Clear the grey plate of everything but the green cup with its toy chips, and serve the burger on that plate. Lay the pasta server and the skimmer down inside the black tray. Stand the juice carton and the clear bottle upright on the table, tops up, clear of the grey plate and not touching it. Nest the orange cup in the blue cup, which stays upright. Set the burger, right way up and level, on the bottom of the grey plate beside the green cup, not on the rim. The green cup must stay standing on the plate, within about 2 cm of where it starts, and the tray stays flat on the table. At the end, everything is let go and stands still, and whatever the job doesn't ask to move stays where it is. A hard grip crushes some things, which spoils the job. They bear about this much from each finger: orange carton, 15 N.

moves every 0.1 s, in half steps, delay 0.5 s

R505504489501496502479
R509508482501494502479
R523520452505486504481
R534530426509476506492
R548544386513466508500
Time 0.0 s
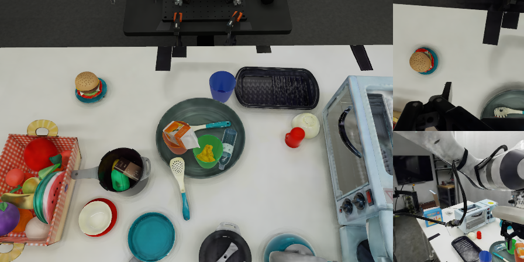C563 R467617389490599512599509509088e508509487

R554556360517458510500
R556566342520454511500
R557570334522452511500
R555570330525452512500
R554568333528452509500
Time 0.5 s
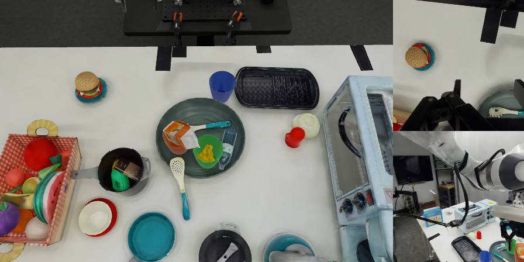C563 R472620383487598514598510518067e508510480

R556564335531454510500
R556562335531454510500
R551556343528458509500
R547554350527462508500
R537544372523468506500
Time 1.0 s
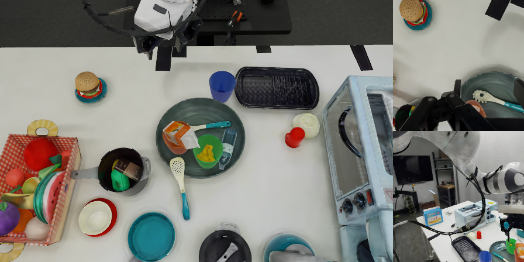C563 R486632357477595520588512546067e510518453

R530536389521474505500
R518522414515480504500
R510512434512486504500
R504502456508490504500
R499496471505494504500
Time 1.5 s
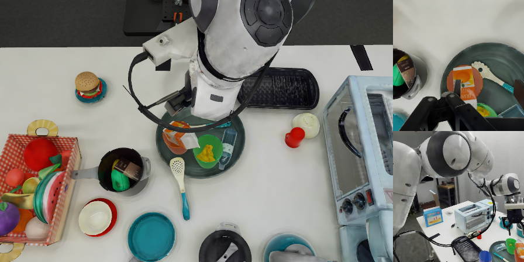C563 R497643333468591527573505568067e514537428

R496492481502496503500
R496490488
R496488491
R495490493
R498494494
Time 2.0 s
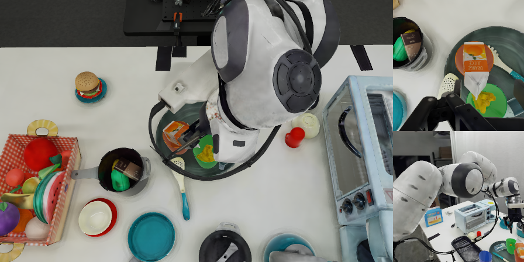C563 R500647323465588530567502574067e517551417

R499498496
hold
hold
hold
hold
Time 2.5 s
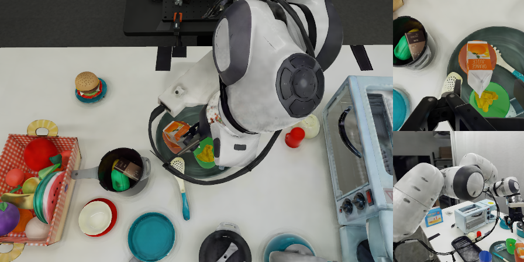C563 R500646321464588530567502574067e517553416

hold
hold
R495506503502500499500
R492514506
R481538511504504495500
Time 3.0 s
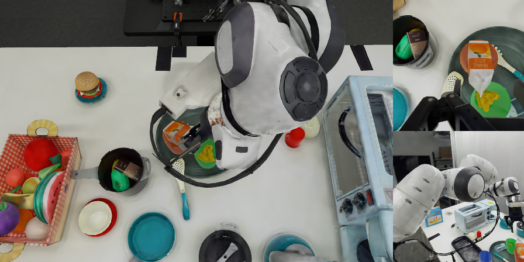C563 R500646321463588531566502575067e517555415

R473562517505506494500
R464580522505506494500
R465590527503504493500
R472584522500502493500
R479570522497502492500
R487548516495502493500
R492534513495502493500
R497520509494502495500
R499512506494502495500
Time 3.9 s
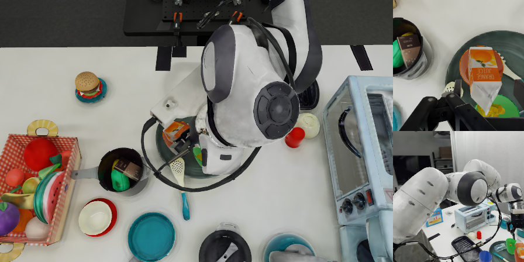C563 R494658325464586536568498574067e515558414

R501508504494502495500
R502504503495502496500
R502504503495502496500
R501504504495502496500
R502502506497502495473
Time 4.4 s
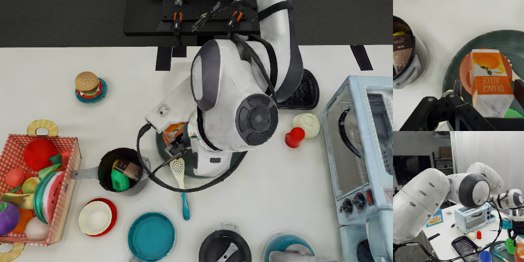C563 R492665327464586536567497574067e514559413

R501500509498504497473
R504498509499504496476
R505498507501502497486
R505500504
R506502501
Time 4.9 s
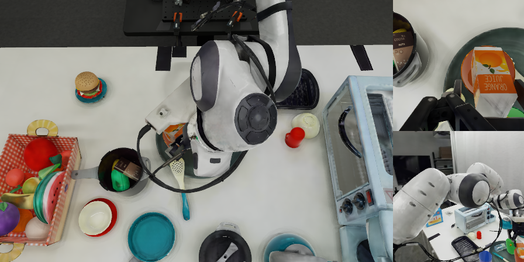C563 R491665326465587534567498574064e514558413

R508490497
R508478494
R515454490
R521432488
R521432492
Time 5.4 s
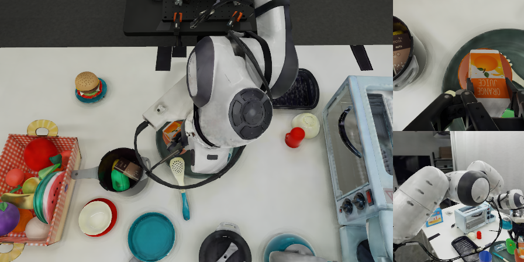C563 R492665328467588534568497573039e513556414

R518442495
R513464498
R507482500
R506494501
R503496501
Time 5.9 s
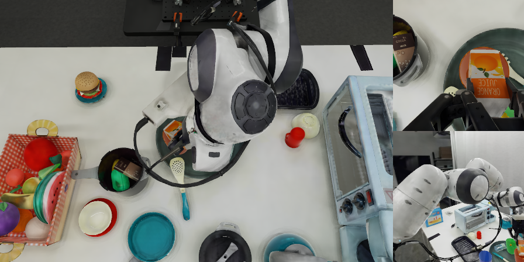C563 R493658326467589533568498573039e513555415

R503498498
R503500493
R500506493
R498508494
R498506497
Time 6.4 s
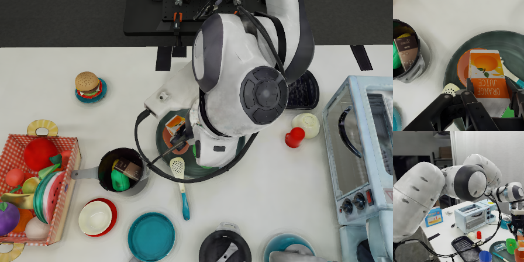C563 R495654326467588534568498573039e514553416

hold
hold
R497496499
R498496501
hold
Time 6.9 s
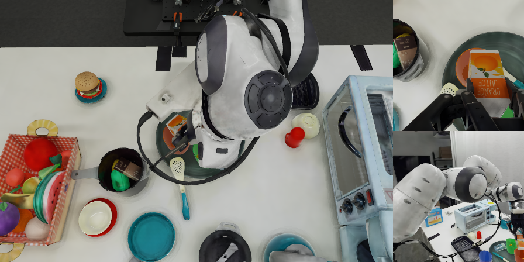C563 R495654326467588535568497573039e515554415

hold
hold
R497486502
R497474502
R502460499497500499500
